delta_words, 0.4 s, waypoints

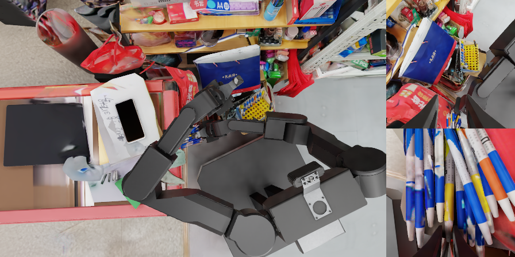R 39 1407 94, -49 87 -6, -28 -9 96, 12. L 117 978 202, 46 82 34, 59 1 -81, 29. Camera 1654, 0 100 8, 100 0 0

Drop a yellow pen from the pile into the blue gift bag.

R right 3 down 1 away 2 tipaway 0 close 1 L open 1
